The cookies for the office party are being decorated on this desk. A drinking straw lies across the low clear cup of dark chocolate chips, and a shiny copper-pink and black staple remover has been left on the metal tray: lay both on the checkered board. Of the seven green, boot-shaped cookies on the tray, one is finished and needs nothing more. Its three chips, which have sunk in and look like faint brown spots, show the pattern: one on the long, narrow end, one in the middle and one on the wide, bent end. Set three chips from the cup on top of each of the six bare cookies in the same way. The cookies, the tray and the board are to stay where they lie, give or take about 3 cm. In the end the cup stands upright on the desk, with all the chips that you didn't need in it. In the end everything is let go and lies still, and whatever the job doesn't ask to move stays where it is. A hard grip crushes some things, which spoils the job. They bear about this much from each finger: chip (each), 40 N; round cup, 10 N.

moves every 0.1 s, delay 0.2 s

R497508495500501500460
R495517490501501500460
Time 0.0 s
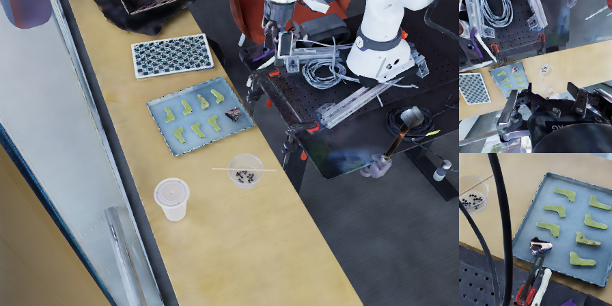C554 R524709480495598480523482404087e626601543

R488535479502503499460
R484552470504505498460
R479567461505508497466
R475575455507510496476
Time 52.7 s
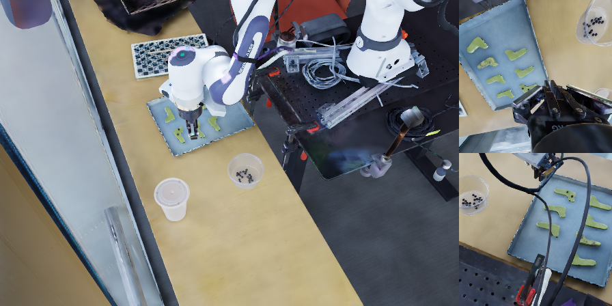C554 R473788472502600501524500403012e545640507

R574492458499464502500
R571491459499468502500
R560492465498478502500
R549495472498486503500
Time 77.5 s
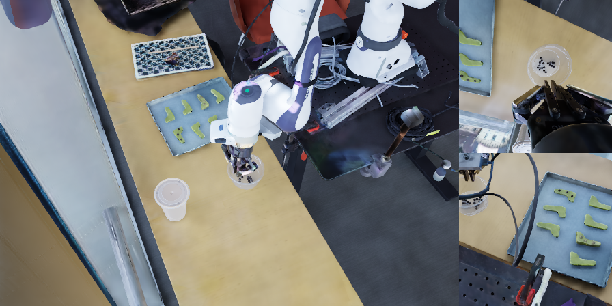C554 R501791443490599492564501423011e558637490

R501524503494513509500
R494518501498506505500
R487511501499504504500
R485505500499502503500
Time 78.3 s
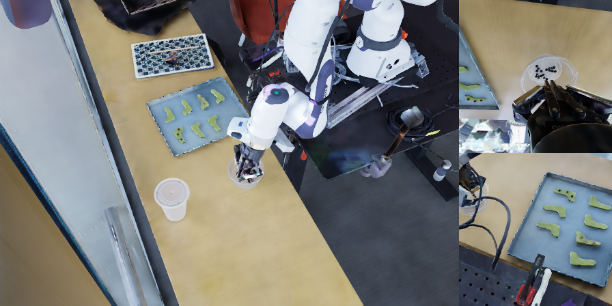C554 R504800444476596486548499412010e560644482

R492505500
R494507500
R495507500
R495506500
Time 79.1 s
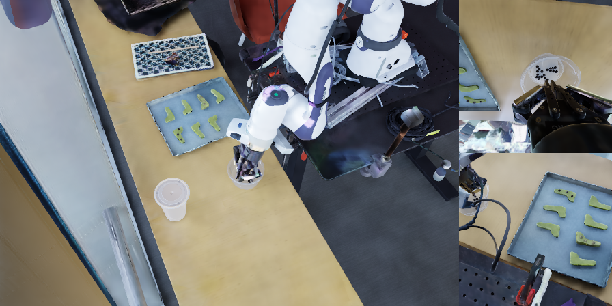C554 R503801445475596486547499412010e560646481

R496504500
R498505500
R498506500
R498504500
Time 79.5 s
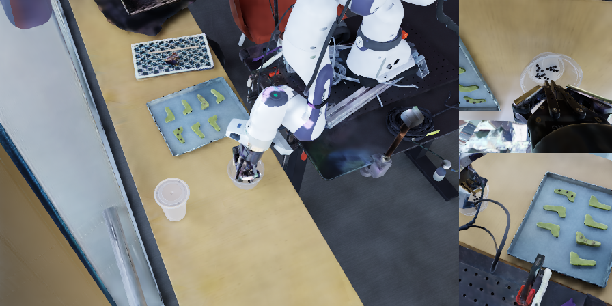C554 R502802444475596486546499411010e560646481

R498503500
R498501500
hold
R499502500
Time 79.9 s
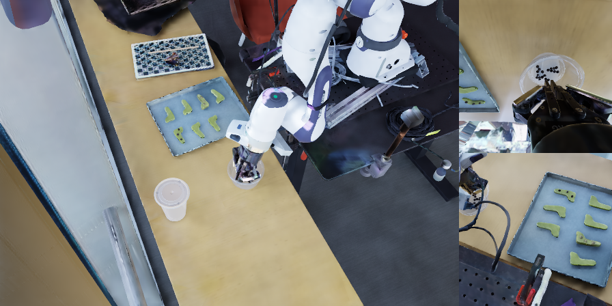C554 R502803444475596486546499411010e559648480

R499503500
R499505501
R499505501
R499505501
R499505501
R500504501
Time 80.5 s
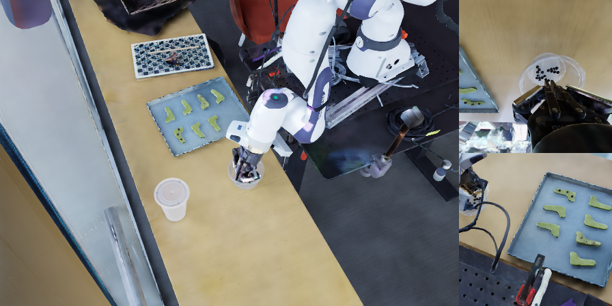C554 R502804444474596486546499411010e559648480

R500504501
R500504501501499500490
R500503501501499500490
R500502501501499500493
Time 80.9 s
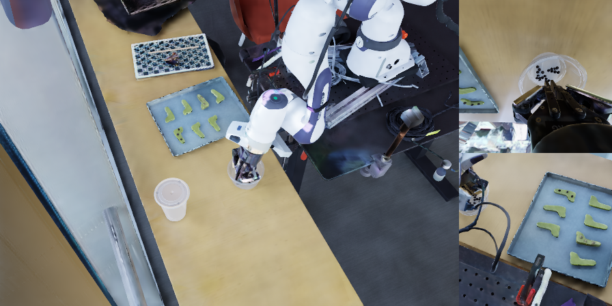C554 R502804444474596486546499411007e559649480

R500502501501499500494
R500502501501499500494
R500502501501499500494
hold
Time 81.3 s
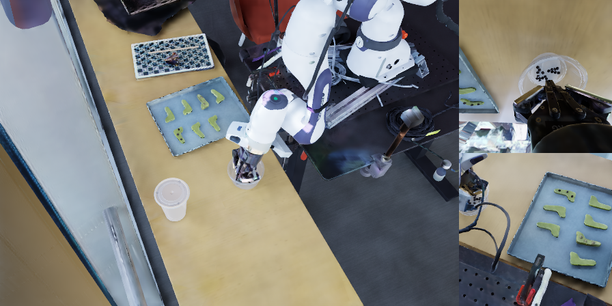C554 R502804444474596486547500411006e559649480

hold
hold
hold
R500501501
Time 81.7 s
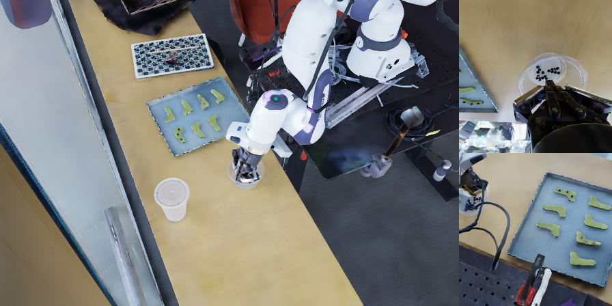C554 R502805444474595486547500412006e560648480

hold
R500500501
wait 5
R502493502
R504486503
R505471503
R506456504
R498439518500500498494
R491426533
R476438558502500493494
R465455577504499489494
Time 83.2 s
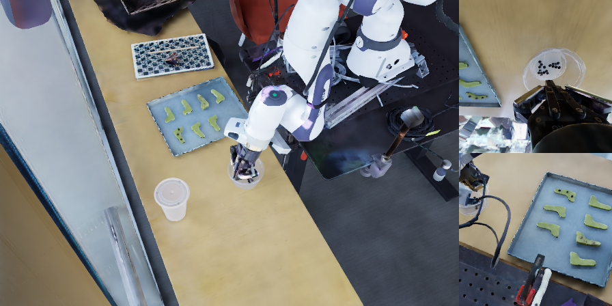C554 R499796446473596487547501412006e559643485

R457472587505499486494
R452483588506499485494
R449490582505498485494
R446493574505498486494
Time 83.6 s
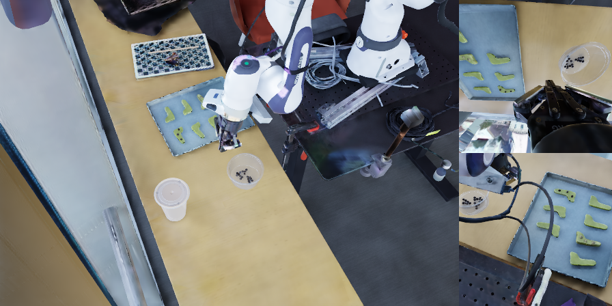C554 R486788472486599495545502411006e552634503

R450506561503498490494
R452520552502498494494
R467532530500498497495
R479538513
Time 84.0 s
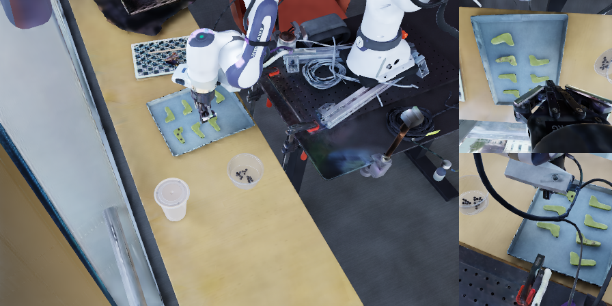C554 R471788497499600500545501411006e544637517

R489530499
R492519493
R491506492
R490497494499498503495
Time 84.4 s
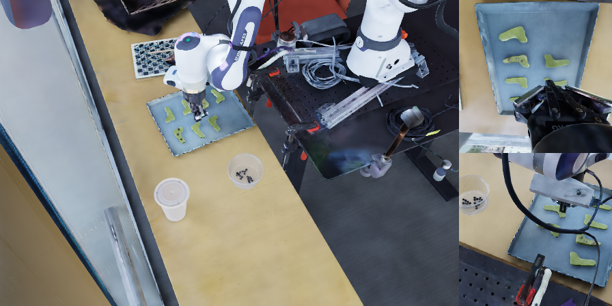C554 R468800502503600501546499411006e538645520

R491493495499498503495
R492492496499499503495
R494493496
R495495497
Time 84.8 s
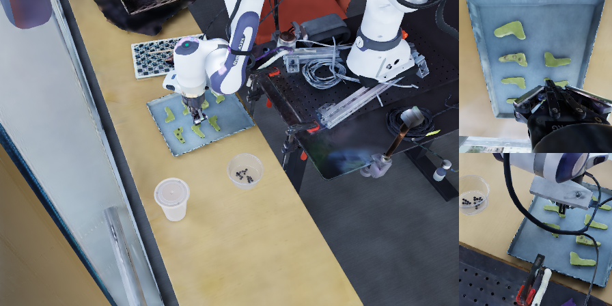C554 R467801501502600500546499411006e537647520

R496497497
R497499498
R497499499
R497500499
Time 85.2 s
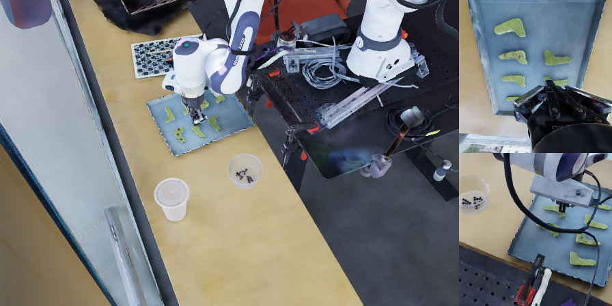C554 R467801500502600500548500412006e537648520

R497500499
R497500499
R497501499
R497502499
R498503500
R499504500
R499503499
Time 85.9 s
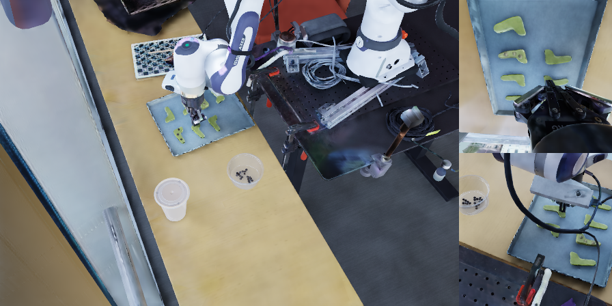C554 R466802500501600500548499412006e537648520

R499502499
R499501499
hold
hold
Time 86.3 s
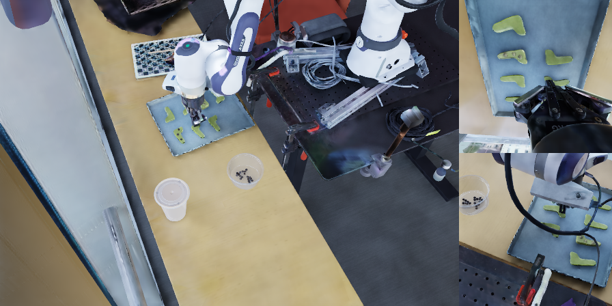C554 R466802501501600500548499412006e537648521

hold
hold
hold
hold
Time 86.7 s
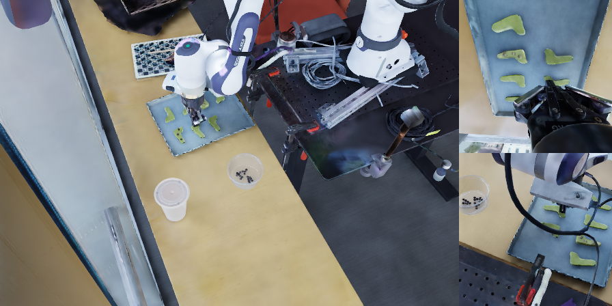C554 R466802500500600500547500412006e537649521

hold
R500500500500500500514
R500500500500499500514
R500500500500499500513
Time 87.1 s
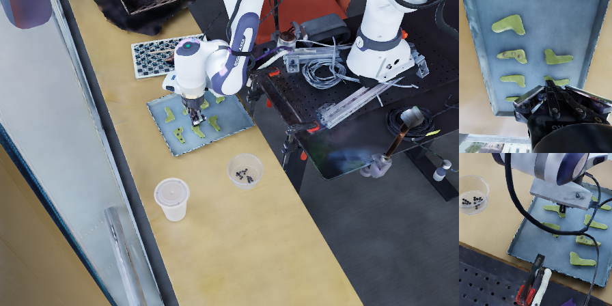C554 R466802500500600499547500412006e537649521

hold
R501493500
R501486500
R502477499
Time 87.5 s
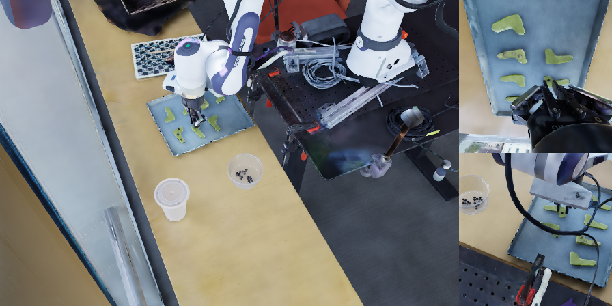C554 R466802500500600499547500412020e537648521

R504469499
R514457487501499499491
R526449477501498498491
R543454459502496497494
R555461447502494497500
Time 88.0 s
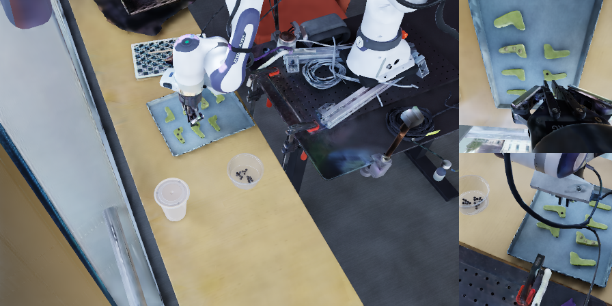C554 R464795496497600498548499412010e539644520

R563473439503493497500
R565483437503492497500
R563488439503492498500
R559490441503492499500
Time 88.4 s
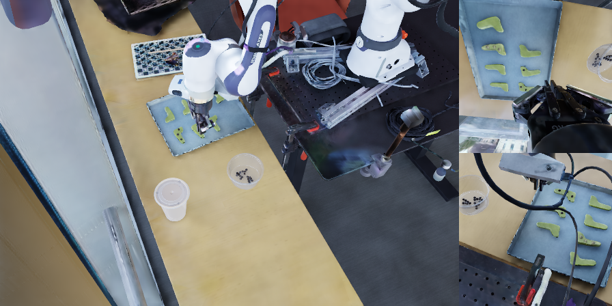C554 R477788477499600498554499416011e545637513

R554491444502493500500
R550490446502494500500
R541493457501497500500
R533496467
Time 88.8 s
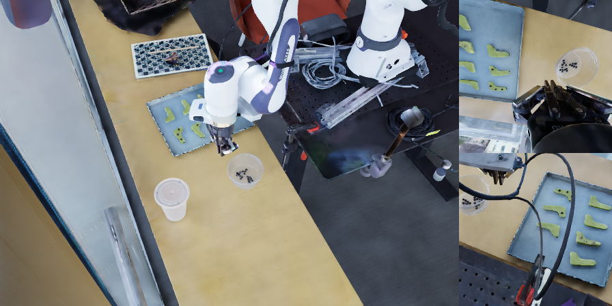C554 R493788456501600499561499421011e551635503

R523499482
R515503492
R509505500
R505507503
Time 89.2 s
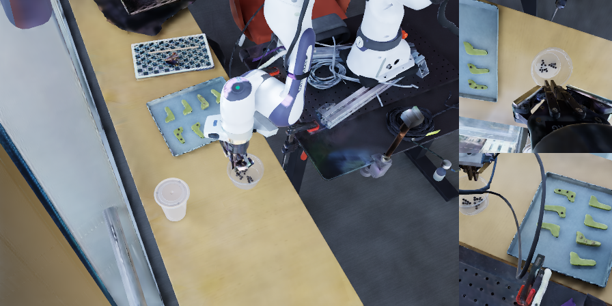C554 R501788445501600499562498422011e554635497

R503506504
R502505504
R501503504
R500501504
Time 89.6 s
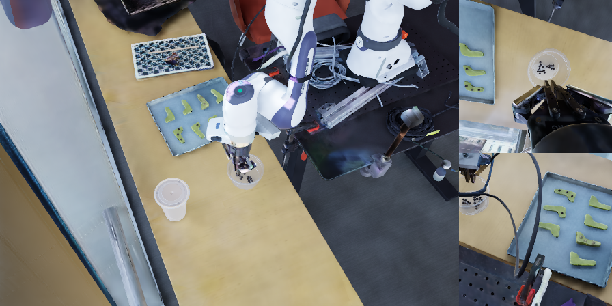C554 R502790445501600498562498421011e554636496

R500500503
R500499503
R500499503
R501499502
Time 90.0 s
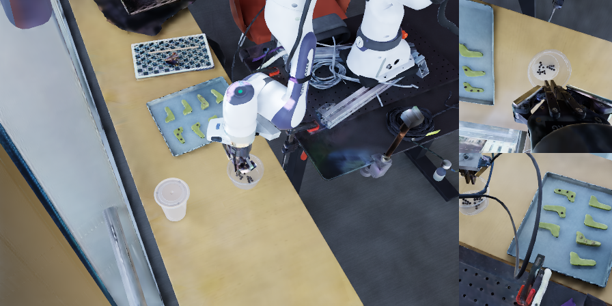C554 R502791446501600499562498421011e554636496

R502499501
R502499501
R502499501
R501499501
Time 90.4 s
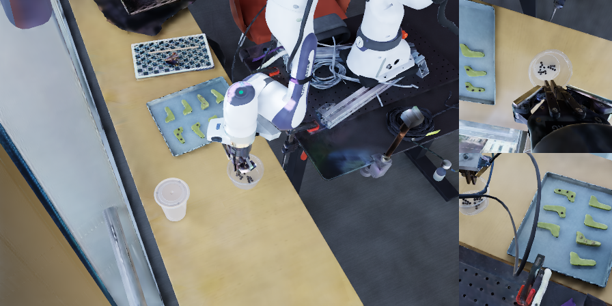C554 R502791446500600500562500421011e554636495

R501499501
R501498501
R501498501
R501498501
R505505503493495508500
R508512505487490516500
R510519507489490514500
R512523508494493508500
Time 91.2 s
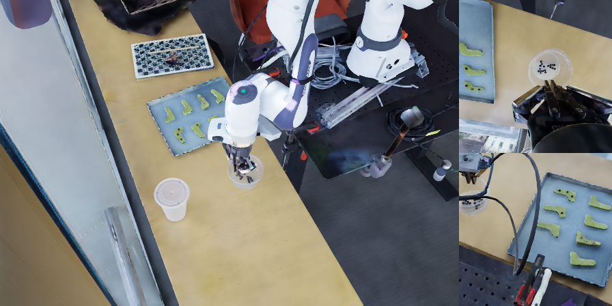C554 R501792445493600493564499423011e555637494

R505525502498496503500
R496525496500497501500
R492521495
R490519494
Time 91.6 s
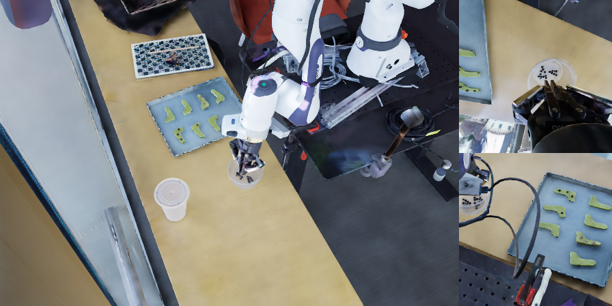C554 R506797448487598488567499426011e554639492

R490514494
R491511494
R493509494
R493508495
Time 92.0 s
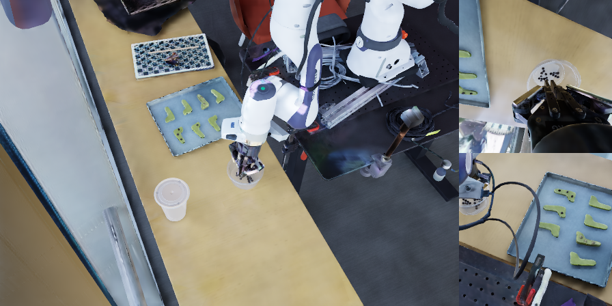C554 R505800448488598488567499425011e553641491

R494509495
R494511496
R495512496
R496511498
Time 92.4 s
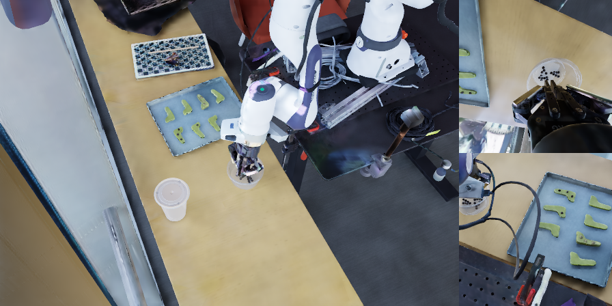C554 R504800447487598488567499426011e553642491

R497508498
R497505498
R498503499
R498502499
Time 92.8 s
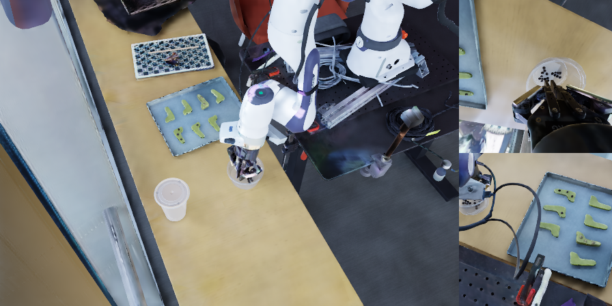C554 R504803447487598488567500426011e552644490

R498503499
R499504499
R499505499
R500506500
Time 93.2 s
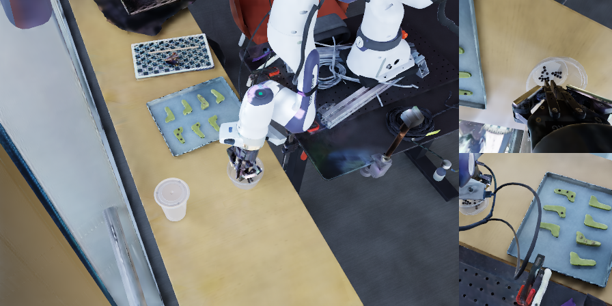C554 R503803447487598488568500427011e552645490

R500505500
R500504500
R499503500
hold
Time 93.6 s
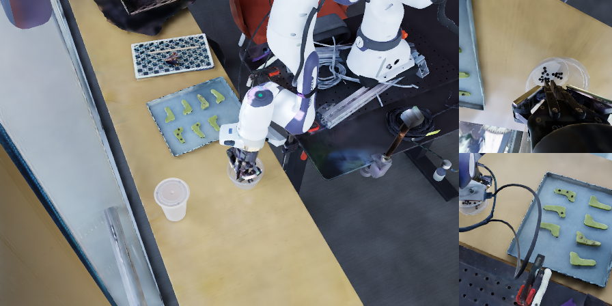C554 R503805447487598488568500427011e552646490

R499501500500500500490
R500501500500500500490
R500501500500500500493
R500501500500500500494
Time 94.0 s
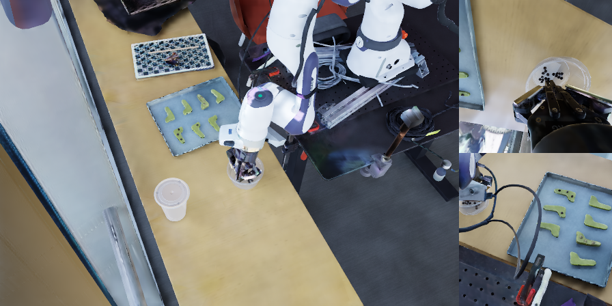C554 R503805446487598488568500427007e552646490

R500501500500500500494
R500501500500500500494
hold
hold
hold
hold
R501500500
hold
hold
R501499500
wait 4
R502492501
R504485501
R504472502
R505458503
R497440515
R491428529
R476440554504500495494
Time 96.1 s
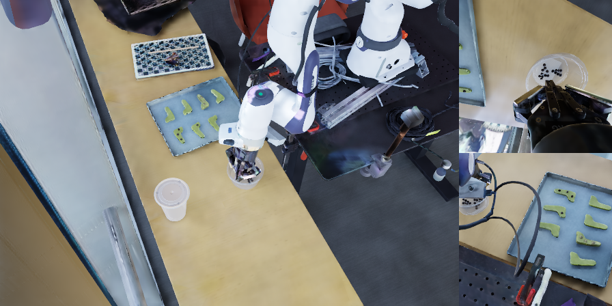C554 R502800445485598487568500427007e552642493

R463458573506500492494
R453476585508500490494
R449489586508499490494
R446497580507499490494
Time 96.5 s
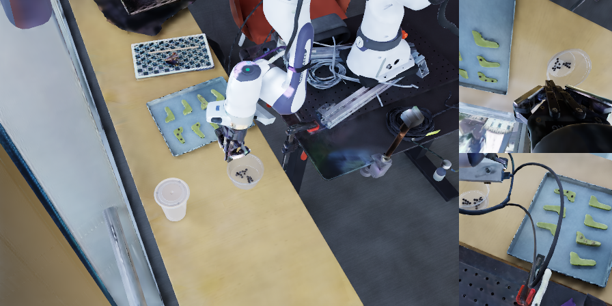C554 R490787462489599491568501426007e551634505

R445501572507499490494
R451516558505499492494
R456529547503499494494
R472536527501499496494
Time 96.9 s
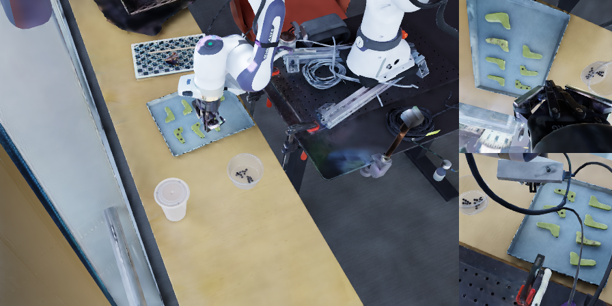C554 R474787488496600499568502426007e544636518

R484538512500499497494
R492529502
R494518498
R494507498
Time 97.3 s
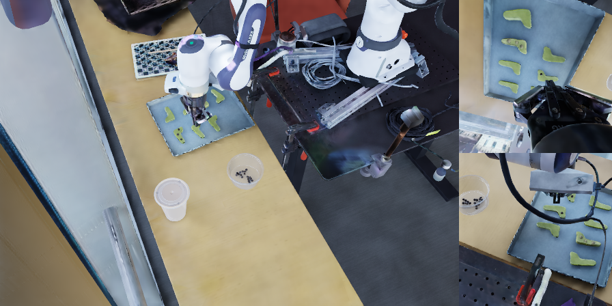C554 R468798495500600500568500427007e539644522

R494500498
R495496499
R496495499
R497497500
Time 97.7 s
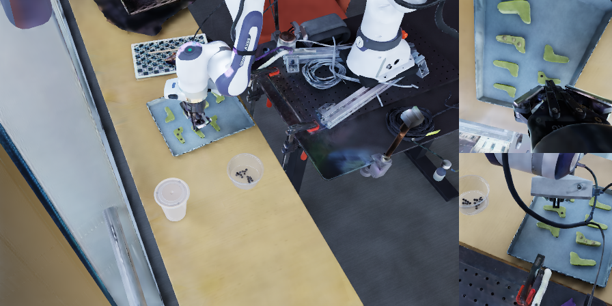C554 R467801495500600500568500427007e537648522

R497498500
R498500500
R499501500
R499501500
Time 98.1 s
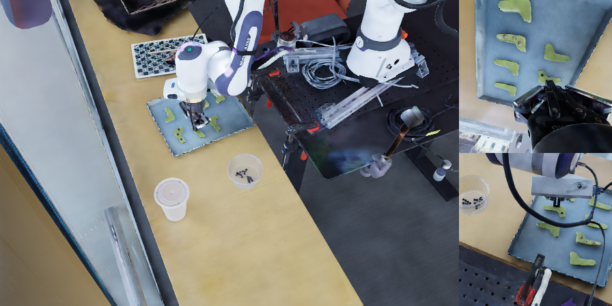C554 R467801495500600500568500427007e537648522

R498501500
R498500500
R498499500
R498500500
R498501500
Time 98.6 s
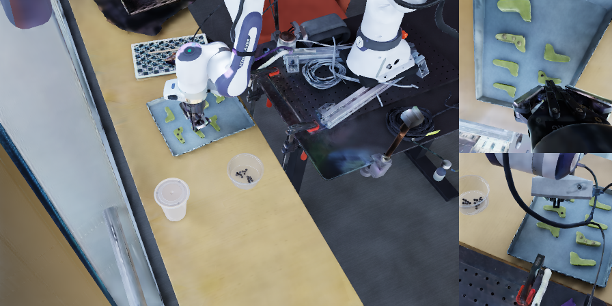C554 R467802495500600500568500427007e536648521

R498502500
R499504500
R499503500
R499502500
hold
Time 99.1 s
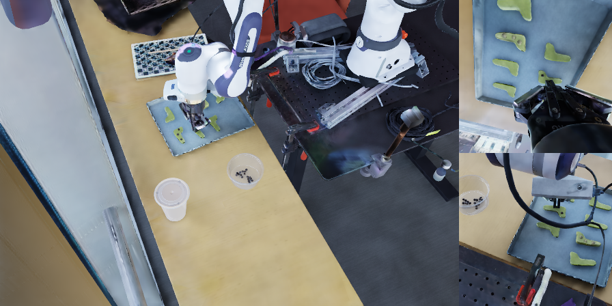C554 R467802495500600500569500427007e536649521

R499500500
hold
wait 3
R500500501500500500514
R500501501500500500513
